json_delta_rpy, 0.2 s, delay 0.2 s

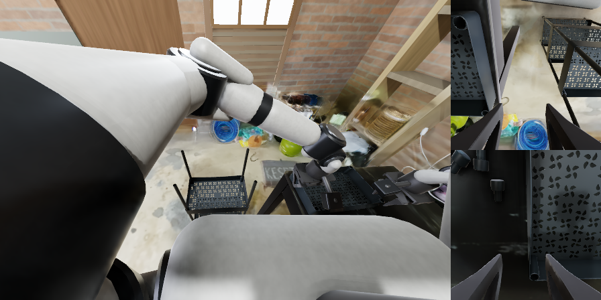R 271 -504 864, 0 7 -100, 99 11 1, 40. L 309 -213 895, 9 4 -99, -11 99 3, 40. Base. Camera 64 61 1326, 69 -1 -73, 0 -100 2

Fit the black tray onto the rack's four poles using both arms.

{"right": {"position": {"x": 2.2, "y": -5.5, "z": -4.3}, "rotation": {"roll": -1.2, "pitch": -0.4, "yaw": 0.1}, "grip": 0.45}, "left": {"position": {"x": 0.7, "y": -6.9, "z": -6.7}, "rotation": {"roll": 0.2, "pitch": -0.4, "yaw": 0.1}}}
